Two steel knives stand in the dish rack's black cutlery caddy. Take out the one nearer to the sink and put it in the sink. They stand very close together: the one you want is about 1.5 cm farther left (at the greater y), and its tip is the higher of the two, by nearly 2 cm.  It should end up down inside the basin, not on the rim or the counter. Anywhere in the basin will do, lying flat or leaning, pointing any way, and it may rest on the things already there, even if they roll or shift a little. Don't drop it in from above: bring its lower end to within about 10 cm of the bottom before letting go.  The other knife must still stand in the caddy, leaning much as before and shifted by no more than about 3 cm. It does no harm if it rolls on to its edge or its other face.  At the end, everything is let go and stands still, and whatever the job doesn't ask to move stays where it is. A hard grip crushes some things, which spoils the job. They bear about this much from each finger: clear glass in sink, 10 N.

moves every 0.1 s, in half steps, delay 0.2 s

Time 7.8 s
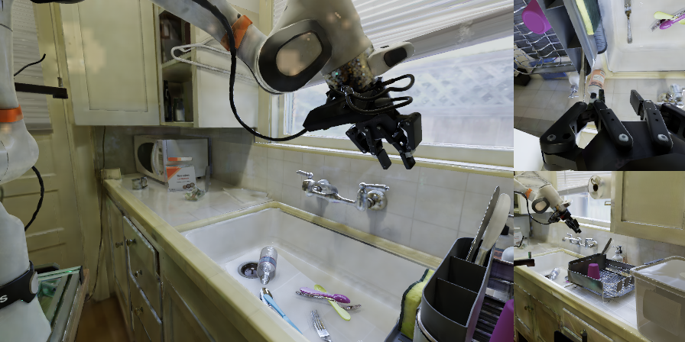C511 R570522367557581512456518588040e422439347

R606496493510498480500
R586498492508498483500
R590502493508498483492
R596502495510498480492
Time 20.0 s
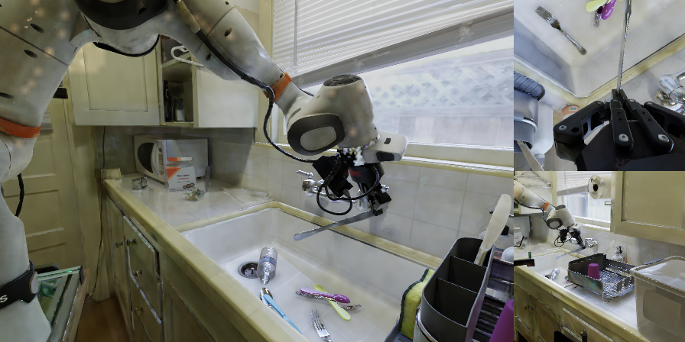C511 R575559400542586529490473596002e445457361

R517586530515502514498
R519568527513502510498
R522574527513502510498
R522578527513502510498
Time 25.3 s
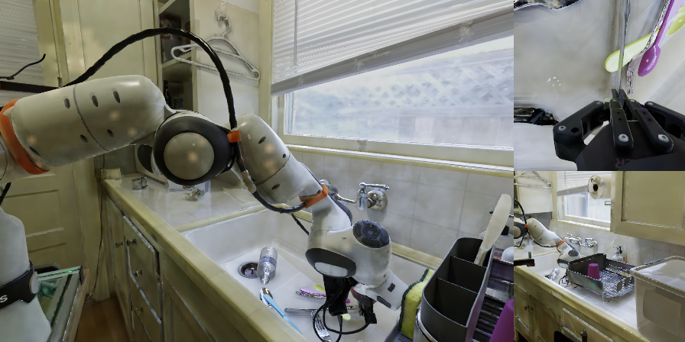C511 R575634406521589541507456590013e470510361

R497498498
R496498499
R497500498
hold
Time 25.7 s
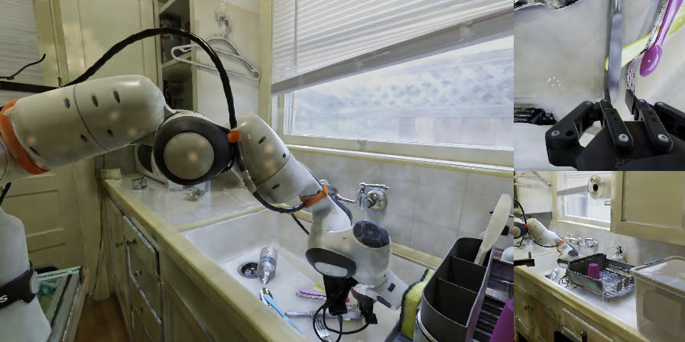C511 R575634406521589541507456590026e470510360

hold
hold
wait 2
R497482500500500500513
R500464500500502500513
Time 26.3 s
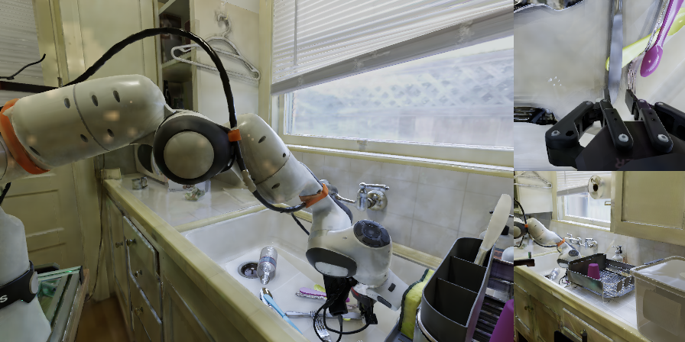C511 R575634406520589541507457590026e470510361

R500428500500502500519
R498398499500502500510
R496372499500500500520
R490356497499500502512
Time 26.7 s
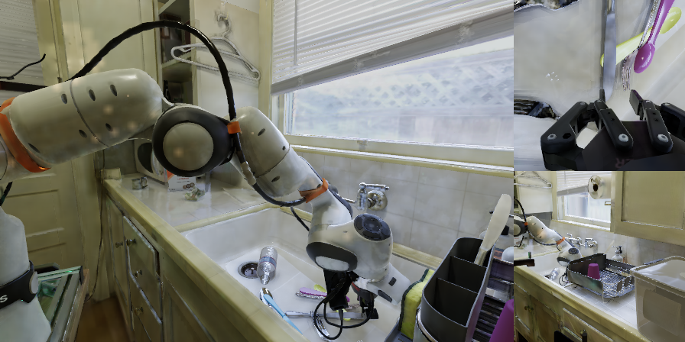C511 R576627406521589541507457590047e469503360

R485350496499500502522
R481350495498500503513
R481360495498498503521
R481370495498498503513
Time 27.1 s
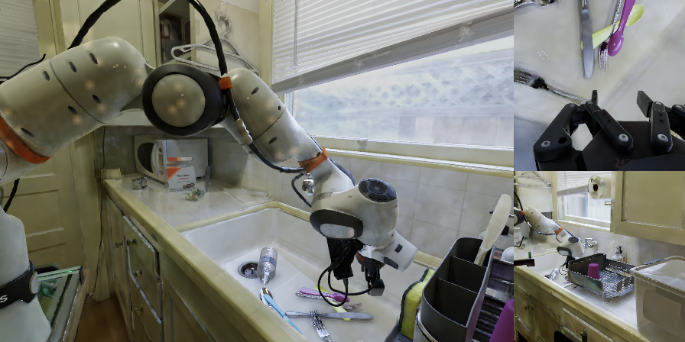C511 R577605406522588542507455589066e465489360

R484398495498498503514
R485424496496498502508
R490460497
R493486500
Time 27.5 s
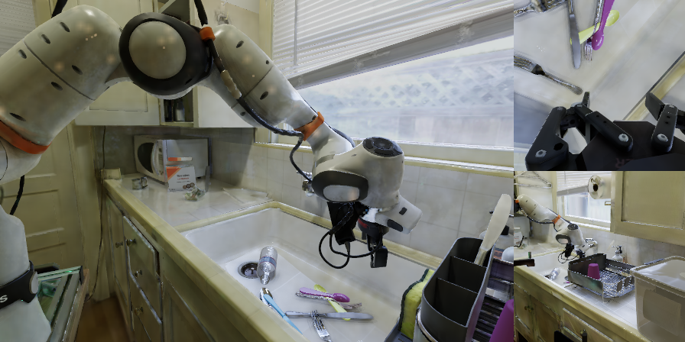C511 R576587406521588542507455589082e461477359

R496502502
R500506503
R502504504
R505502504
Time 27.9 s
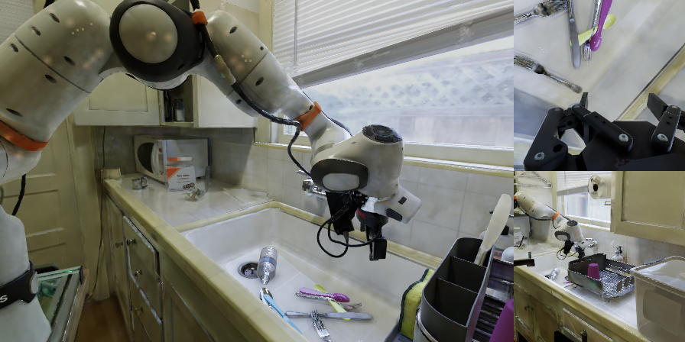C511 R574584405520589542508456589084e459473359

R506500505
R506500505
R508500503
R508500503
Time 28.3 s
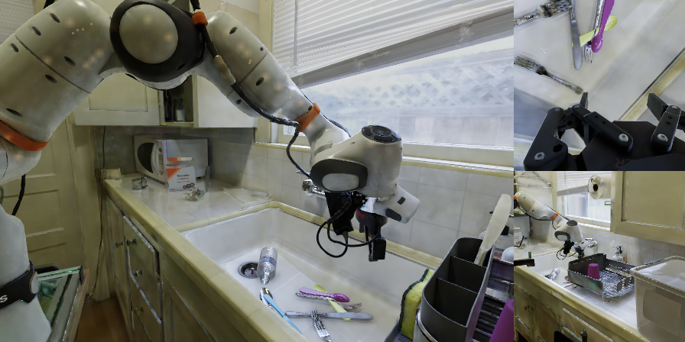C511 R574584405520589541507457590084e459473359

R509500502
R509500502
R509500502
R509500502
R506502502
R506504502
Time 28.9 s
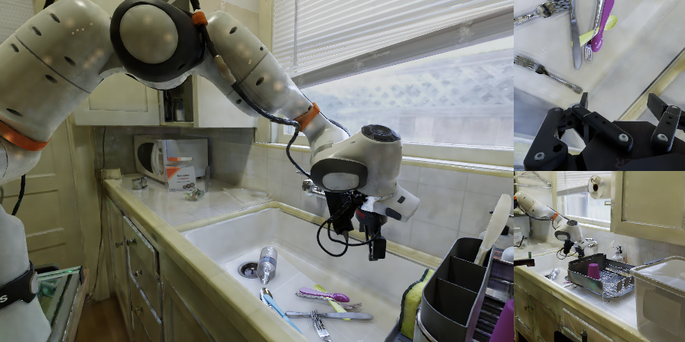C511 R574584405520589541507457590084e459473359

R504504501
R504504501
R504504501
R503504502
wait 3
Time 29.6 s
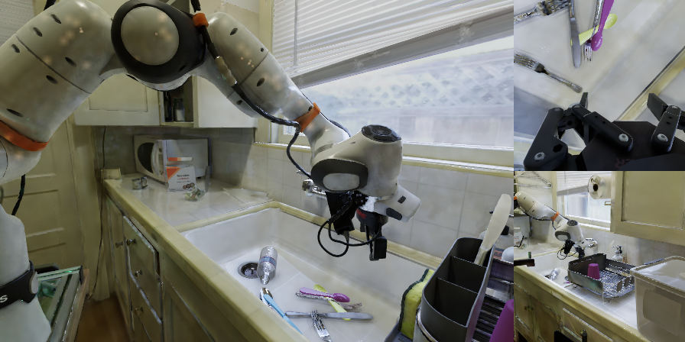C511 R575584406520589541507457590084e459474359

hold
hold
hold
hold
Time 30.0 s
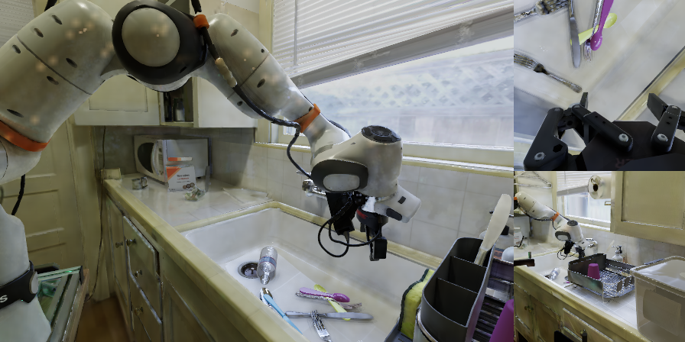C511 R575584406520589541507457590084e459474359

hold
hold
hold
hold
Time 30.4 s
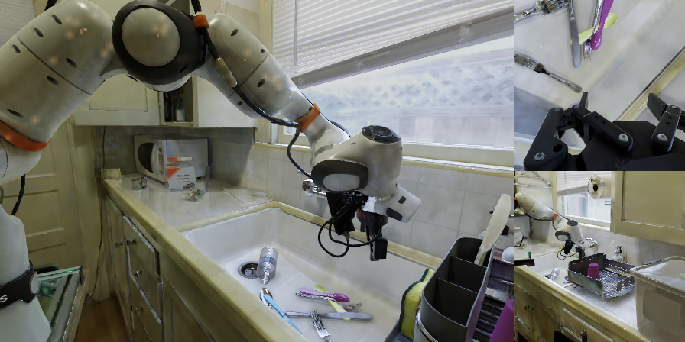C511 R575584406520589541507457590084e459474359

done
